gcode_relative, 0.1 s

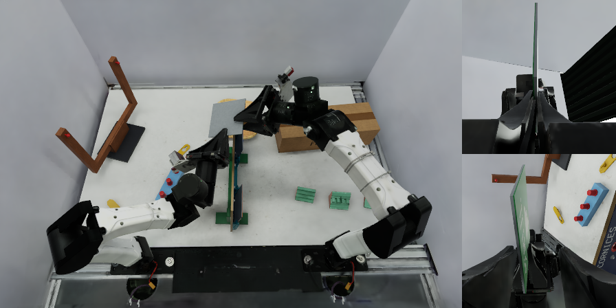R 309 -22 342, 43 82 -37, 6 -44 -90, 42. L 278 37 327, 98 -12 17, -11 42 90, 3. Camera -161 5 959, 51 1 -86, -1 -100 -2

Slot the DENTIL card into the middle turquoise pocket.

T1 G91 G1 X-0.2 Y-0.3 Z0.8 A0.0 B-0.1 C0.1 S41.7
T2 G91 G1 X0.0 Y0.0 Z0.0 A0.0 B0.0 C0.0 S0.0
